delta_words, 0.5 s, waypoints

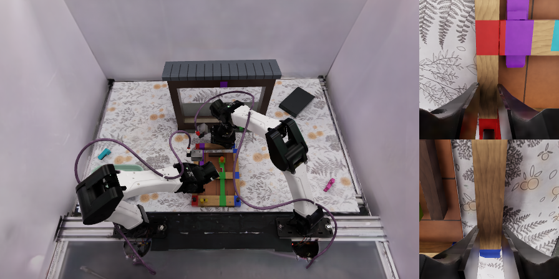R 52 924 527, -25 97 -1, 0 1 100, 22. L -81 916 337, -2 87 49, 100 2 -1, 20. Camera 949, -2 86 51, 100 2 0

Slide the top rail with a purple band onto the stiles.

R right 1 near 6 tipaway 0 close 22 L left 8 down 10 near 8 tipnear 2 tipleft 2 close 20
